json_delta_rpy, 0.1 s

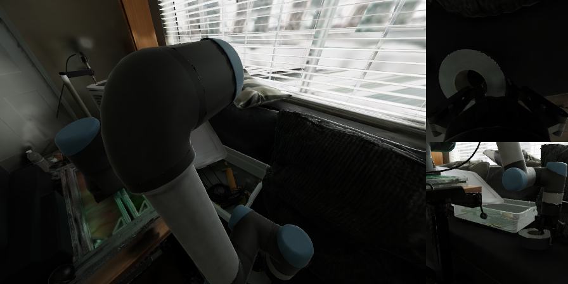R 229 -565 215, -7 2 -100, -25 -97 0, 42. Camera 40 -546 905, 53 59 -61, 72 -70 -6

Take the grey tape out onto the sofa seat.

{"arm": {"position": {"x": 0.2, "y": 0.2, "z": 0.4}, "grip": 0.03}}
